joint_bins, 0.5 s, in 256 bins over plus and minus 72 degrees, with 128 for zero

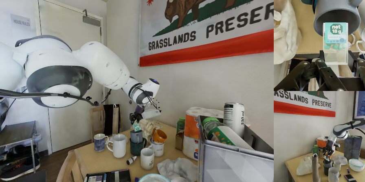R joints -36 51 52 -86 -10 123 -82, 707 131 200, -2 49 -87, -100 2 3, 42. Camera 247 -464 517, 62 78 -12, 78 -62 1

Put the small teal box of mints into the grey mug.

128 131 126 127 127 131 126 7
